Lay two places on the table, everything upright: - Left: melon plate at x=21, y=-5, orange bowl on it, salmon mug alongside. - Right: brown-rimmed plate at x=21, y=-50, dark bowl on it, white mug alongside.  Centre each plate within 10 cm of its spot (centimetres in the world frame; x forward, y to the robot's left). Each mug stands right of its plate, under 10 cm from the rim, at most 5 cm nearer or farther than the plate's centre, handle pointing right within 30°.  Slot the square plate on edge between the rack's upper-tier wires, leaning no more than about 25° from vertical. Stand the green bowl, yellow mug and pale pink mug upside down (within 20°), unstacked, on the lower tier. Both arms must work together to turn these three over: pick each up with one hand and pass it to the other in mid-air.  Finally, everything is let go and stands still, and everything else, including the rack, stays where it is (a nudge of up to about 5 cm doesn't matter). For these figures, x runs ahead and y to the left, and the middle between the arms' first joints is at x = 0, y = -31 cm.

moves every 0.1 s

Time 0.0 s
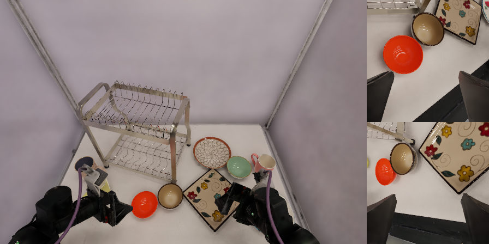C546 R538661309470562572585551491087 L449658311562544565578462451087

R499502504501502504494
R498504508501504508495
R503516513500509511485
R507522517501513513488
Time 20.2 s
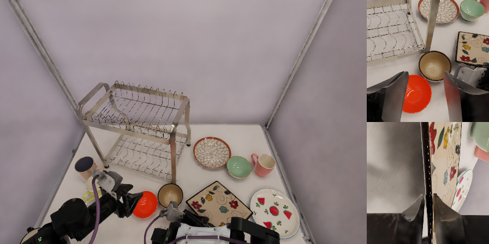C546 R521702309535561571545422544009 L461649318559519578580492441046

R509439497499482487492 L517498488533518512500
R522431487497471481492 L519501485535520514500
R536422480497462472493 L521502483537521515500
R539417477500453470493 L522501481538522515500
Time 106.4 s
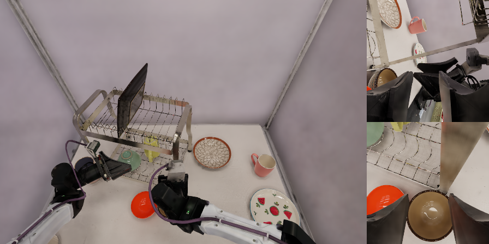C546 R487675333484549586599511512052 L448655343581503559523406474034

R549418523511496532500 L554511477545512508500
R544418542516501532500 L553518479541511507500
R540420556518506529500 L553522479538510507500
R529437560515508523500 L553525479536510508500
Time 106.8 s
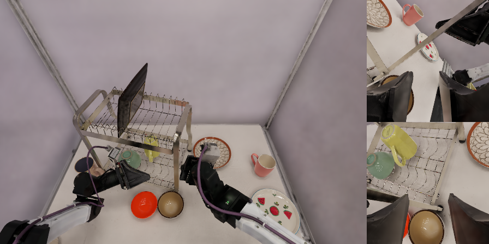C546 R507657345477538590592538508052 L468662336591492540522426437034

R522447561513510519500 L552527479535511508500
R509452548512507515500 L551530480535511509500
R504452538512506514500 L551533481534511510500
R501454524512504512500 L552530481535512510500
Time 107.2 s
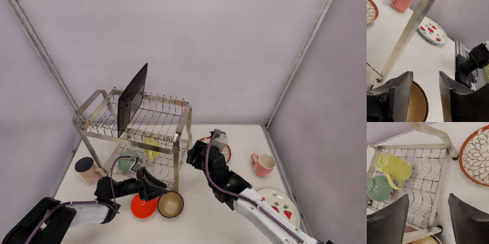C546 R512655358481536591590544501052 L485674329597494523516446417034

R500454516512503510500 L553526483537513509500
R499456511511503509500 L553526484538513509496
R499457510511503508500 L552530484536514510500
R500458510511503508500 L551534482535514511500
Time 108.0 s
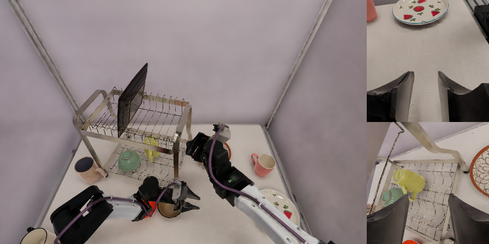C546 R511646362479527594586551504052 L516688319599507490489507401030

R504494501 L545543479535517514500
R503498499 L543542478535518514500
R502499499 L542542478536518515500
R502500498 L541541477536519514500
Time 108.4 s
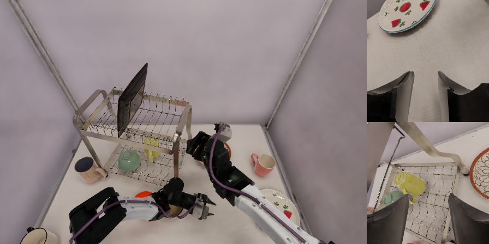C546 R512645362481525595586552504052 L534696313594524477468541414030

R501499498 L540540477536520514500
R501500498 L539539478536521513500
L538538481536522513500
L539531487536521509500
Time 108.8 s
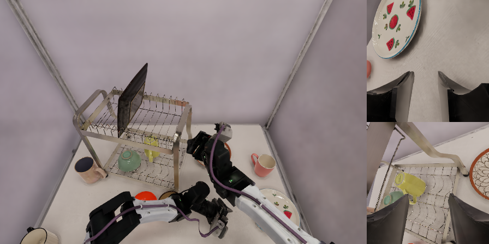C546 R512644362481524595585552504052 L550703309587540470450564441030

L540525492535520506500
R500503499 L537518497531518502500
R500503499 L534514500528515500500
R500503499 L525509500521512500500
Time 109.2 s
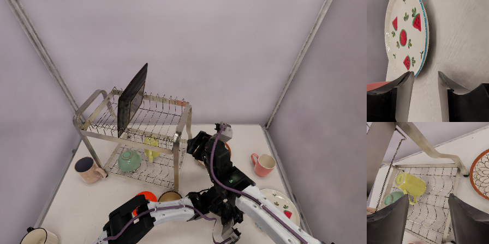C546 R512644362481524595585552504052 L564705311583548470445578472030

R500503499 L519506497516509499500
R500503499 L509505494509506501500
R499503499 L503506491505504502500
R500503500 L500508489502503503500
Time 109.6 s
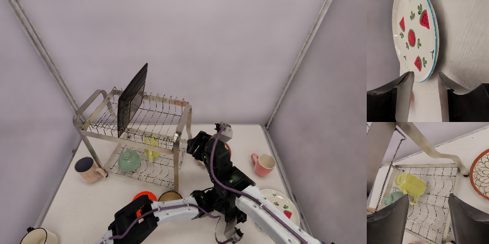C546 R512644362481524595585552504052 L568704313583549472446582482030

R500503500 L500509489501502503500
R500503500 L500508488500502503500
R500502500 L500508489500502503500
R499502500 L500508489500502503500
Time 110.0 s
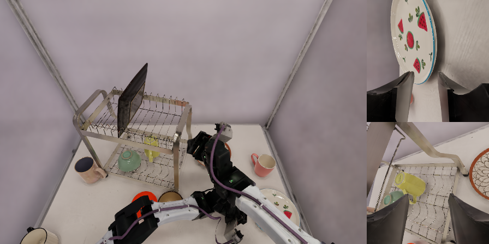C546 R512644362481525595585552504052 L568705311582550471445582484030

L499506493
L499503498
hold
L500498502
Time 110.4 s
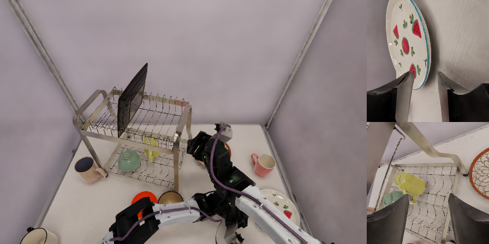C546 R512644362481525595586552504052 L568707309580552470443580484030

L500498501
L501498501
L501498500
L501498501
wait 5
L508502501
L516503503500500499500
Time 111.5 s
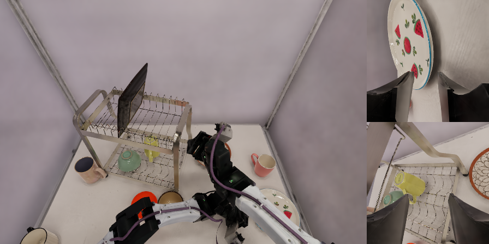C546 R512644362481525595586552504052 L569706310581551470444581485030

L517512503
L511522502500499500500
L503523500
L505519500
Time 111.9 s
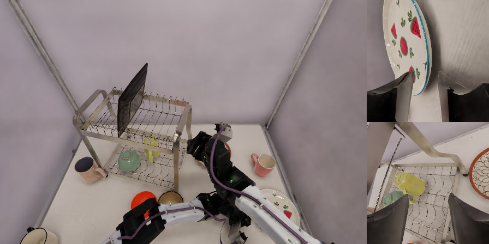C546 R512644362481525595586552504052 L572710312581551471443581485030

L509510501
L512505501
L511503501
L509503501
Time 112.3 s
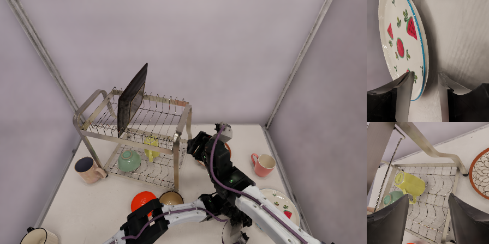C546 R512644362481525595586552504052 L575713312581551471444581485030

L509503501
L509504500
L508506500
L504507498498500502491
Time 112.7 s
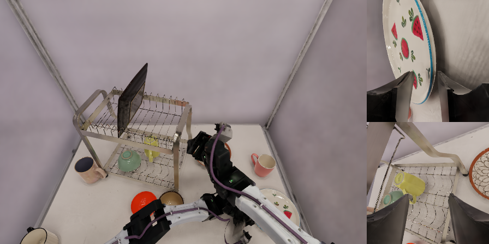C546 R512644362481525595586552504052 L578713313582549472446583486029

L501506497498500502491
L499506497498500502493
L499504497
L499503497
L499503497
L499503497499500501490
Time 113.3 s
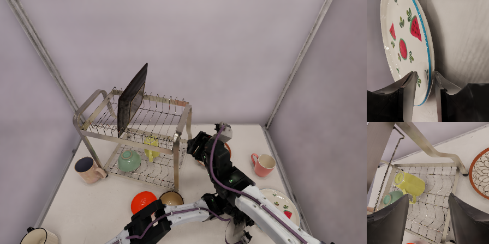C546 R512644362481525595586552503052 L578714313582550472445582486020

L499503498499500501490
L499503498499500501492
hold
hold
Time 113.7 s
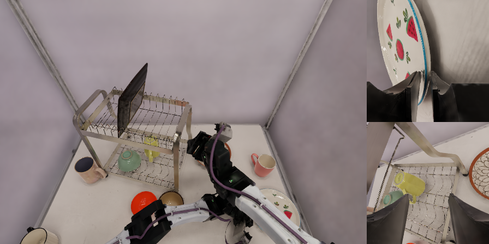C546 R512644362481525595586552503052 L578715313581551471444581485012

hold
L501499499500500500488
L501499500500500500488
L501498500500500499492
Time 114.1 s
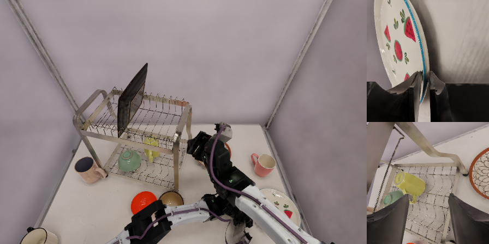C546 R512644362481525595586552503052 L578715313581551471444581484008

L501498500500500499493
L501498500500500499493
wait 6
L498491500499500502493
L495484500499499504493
L499458504501497498493
L503432508504495491493
L492431506503493491493
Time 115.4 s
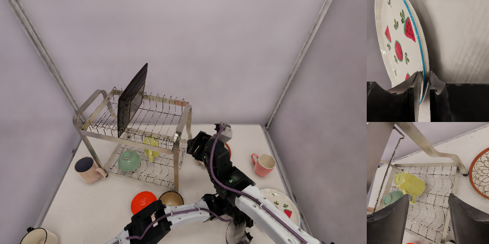C546 R512644362481525595586552503052 L578714313581551472443580483008

L480431505503491492493
L471435503503489492493
L471436505504488490493
L469437508506485489493
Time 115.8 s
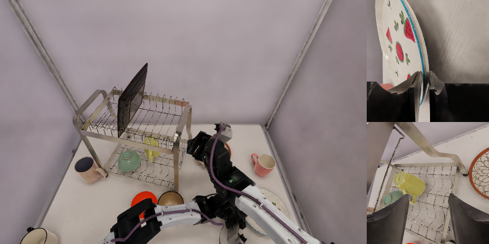C546 R512644362481525595586552503052 L565711310580556478440576474008

L468437509507483488493
R501499500500501501500 L458438506507480490493
R502498501500502502500 L450440503506478492493
R507504503499505506500 L444440497507477493493
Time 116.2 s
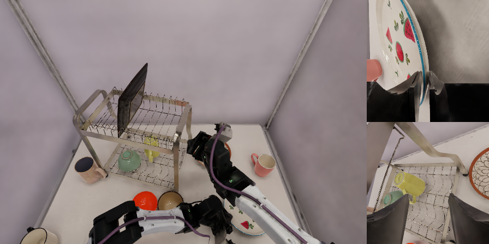C546 R512644362481525595586552503052 L547709307579561491440572464008

R512511505497508509500 L442441493507476494493
R517527509493510514500 L443442491508476494493
R521541512490511517500 L445443491509476494493
R530556515487513520500 L442447493510475496493
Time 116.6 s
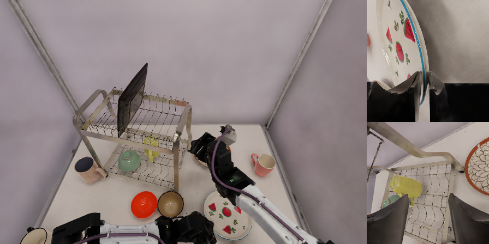C546 R517652364487530595580559492052 L527702298575565507444569455008

R534564516485512523500 L438454494510474498493
R544565516486515524487 L435457493510474499493
R552561517487518525487 L433459492510475499493
R554561514488520524487 L436460493510476499493
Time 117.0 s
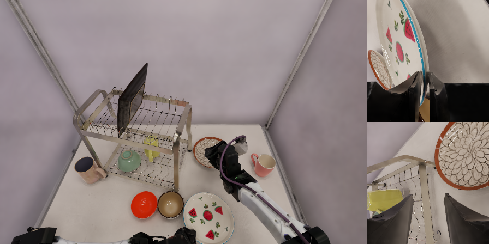C546 R533673369498545589566568468039 L509694289571567522450570449008

R554562512488522522500 L439461494510476498493
R547562507488521519500 L445463497510477497493
R541560503488519516500 L447467499509478497493
R530546501491515513500 L448472504509478498493
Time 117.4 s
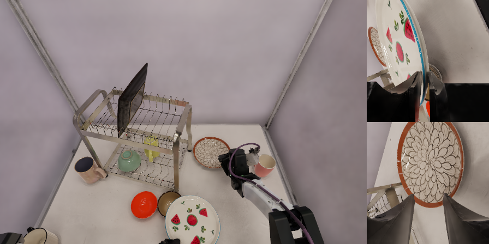C546 R549694372509559580546569444037 L496685281568565533457572445008

R523534500493512510500 L449475507509478499493
R512517500497507507500 L449478511510478500493
R505507499499504505500 L449480513510478501493
R501502499501502504500 L448479516511478501493
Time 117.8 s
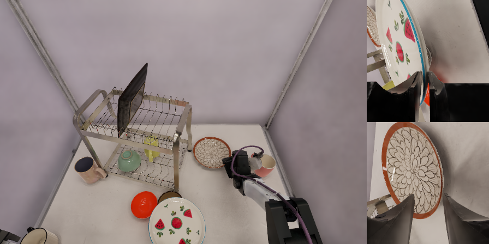C546 R554700372512563577539568438037 L484683277562567541462571441008

R501501499501502503500 L446476519512477501493
R501502499501502503500 L446473521512476500493
R501502498500502503500 L446470521512475499493
R501503498 L447469523512474498493
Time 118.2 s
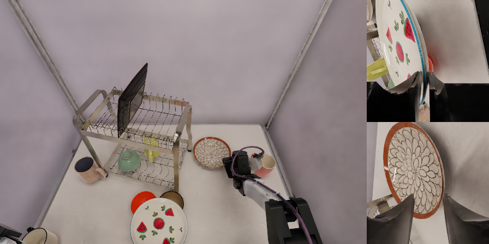C546 R553700372511563577537569438037 L473682276553569549467570437008

R501502498 L447469525512474498493
L446473529511472498493
L445475532511471498493
L445479539510468496493
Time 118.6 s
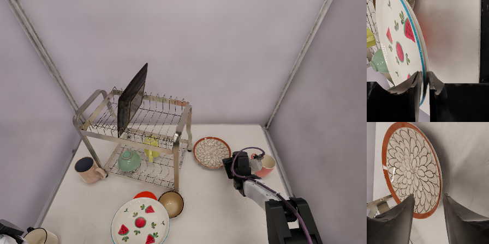C546 R554700371511563577535570437037 L459681277539571558484567428008

L445482544510465494493
L448486549511461491493
L449492554512458491493
L451502555515457494493
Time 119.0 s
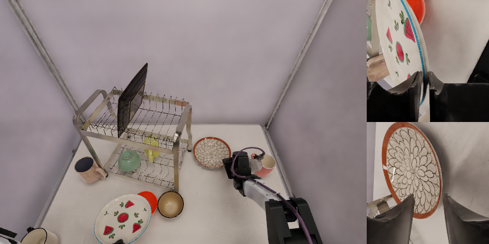C546 R554700371511563577535570437037 L450681284527571565516563424008

L453509554518456497493
L458514547521459502493
L464517542523461507493
L475519536522466508493
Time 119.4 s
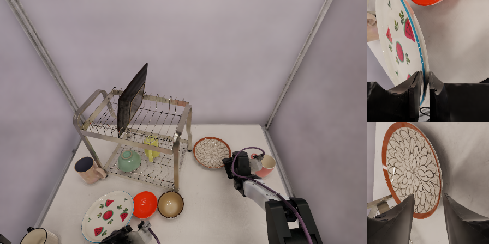C546 R554700371511563577535570437037 L440692295492568573550566444008

L482518534522469506493
L487518530520477504493
L489518526519484504493
L483516521516492508493
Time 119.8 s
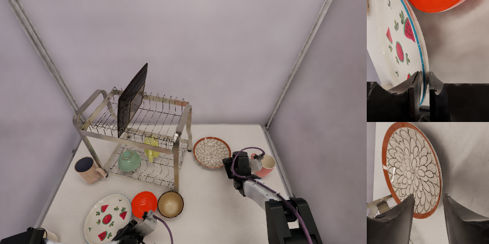C546 R554700371511563577535570437037 L440703299475564573563568462008

L478514518514497512493
L475509516512501515493
L476507513510502515493
L481507511508501511493
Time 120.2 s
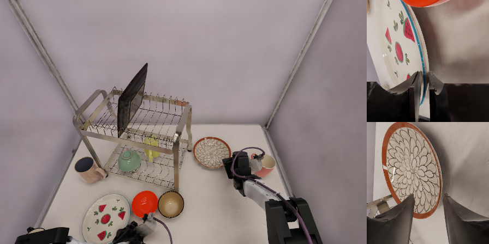C546 R554700371511563577535570437037 L437710301469557576559574468008

L485507510507501508493
L487508509506500506493
L489509508506500505493
L486508506504499507493
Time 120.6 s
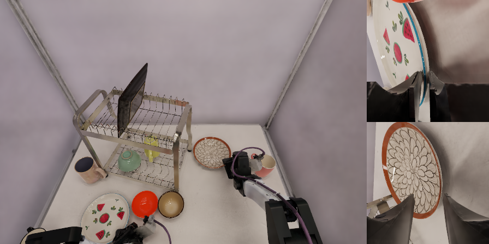C546 R554700371511563577535570437037 L435714301467554577554578468008

L482507504504499509493
L483504504503499507493
L484501504503498505493
L486501502502498503493
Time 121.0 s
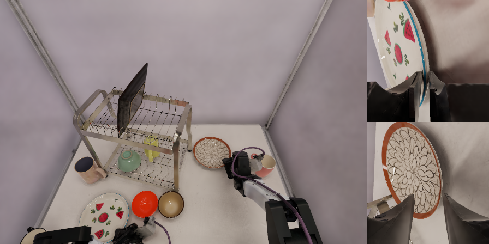C546 R554700371511563577535570437037 L434715302465551579550581470008

L487501501501498503493
L487501501501498503493
L487501501501498503493
L488501501501498503493
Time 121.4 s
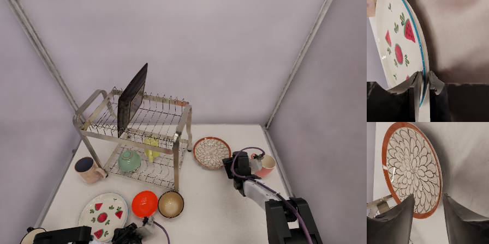C546 R554700371511563577535570437037 L433715302465550580550582471008

L491501500500498502493
L494501499
L496501499
L496501499
L496501499
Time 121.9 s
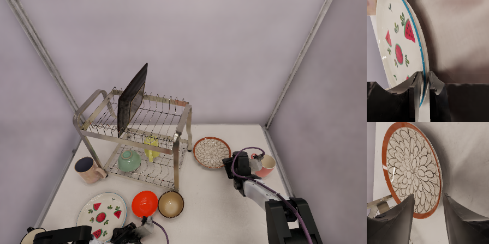C546 R554700371511563577535570437037 L432715303464549580549582472008

L496501498
L497501498
L497501498
L497501498
L497501498
L497501498
L497501498
L497500498
L497500499
L498500499
L498500499
L498500499
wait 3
L499501499499499501526
L499501499499499501526
L490496496498498505523
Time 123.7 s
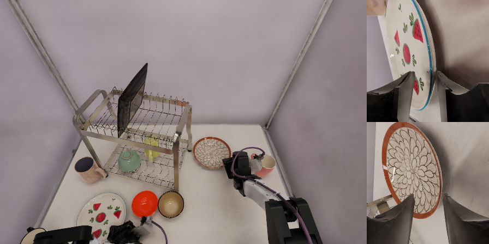C546 R554700371511563577535570437037 L430713304463545581546585474029

L485499491494496506505
L493496487494496506500
L501493484494497507500
L511486484495499508500
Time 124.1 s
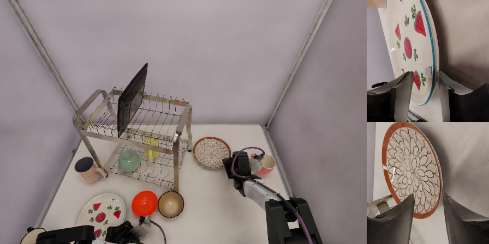C546 R554700371511563577535570437037 L428713301458546578545586474032

L520479486497503508500
L525472494499506501500
L524464503501508497500
L524459515499508489506
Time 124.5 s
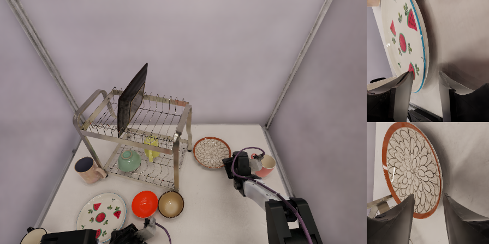C546 R554700371511563577535570437037 L434711298460551576549582471033

L529456523497509480506
L535446537495508469517
L540440547495509460514
L540432558498512456524
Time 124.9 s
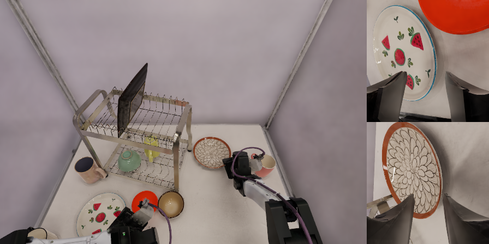C546 R554700371511563577535570437037 L440699307480567571577556469052

L538427566503515455516
L527438573509516460515
L519449579514514464506
L508472577516511471500
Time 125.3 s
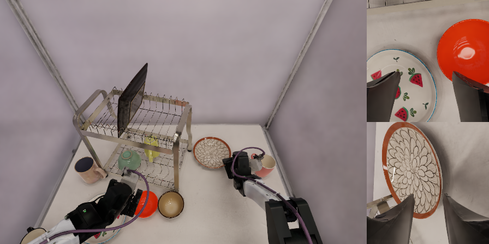C546 R554700371511563577535570437037 L442688325506568573594521472069

L500491573517509477500
L495514554511507485500
L492523542506506490500
L492521527502504495500
